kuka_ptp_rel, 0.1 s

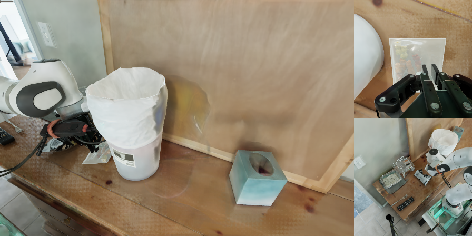R joints -20 -13 11 -162 -15 154 -19, 379 -79 29, 6 -16 -98, -38 91 -17, 14. Camera 75 -559 525, 75 34 -56, 44 -90 5

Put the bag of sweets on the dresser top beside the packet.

PTP_REL {A1 -0.03, A2 0.03, A3 -0.04, A4 0.02, A5 0.00, A6 0.03, A7 -0.07}
GRIP(0.0)
